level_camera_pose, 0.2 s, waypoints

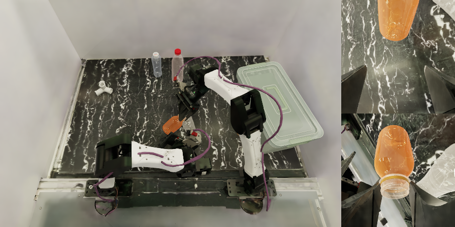R 37 824 461, -67 66 -34, 50 74 46, 39. L -16 844 340, -15 45 88, 80 58 -16, 86. Camera 944, -2 86 50, 100 2 0
R509706365433566466550574546039 L496711335485545588580558484086

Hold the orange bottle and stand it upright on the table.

R509706365434566466550574545000 L497712339485530594572569490086
